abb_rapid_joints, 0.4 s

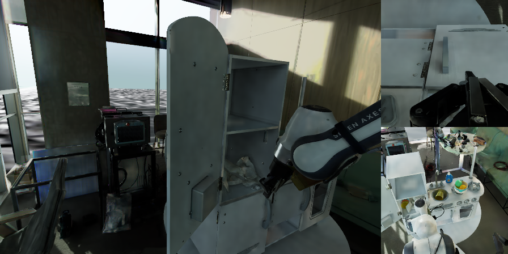R joints 4 -22 -7 -158 -7 156 2, 457 -17 370, 34 0 -94, 0 100 0, 0. Camera 60 506 743, 86 -45 -22, -46 -89 3
MoveAbsJ [3.8,-21.6,-7.0,-158.0,-6.7,156.5,1.6], vmax, fine, tool0;
g_MoveTo 0.0;

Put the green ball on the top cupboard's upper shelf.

MoveAbsJ [1.8,-38.1,-14.1,-150.9,-13.4,132.9,-17.9], vmax, fine, tool0;
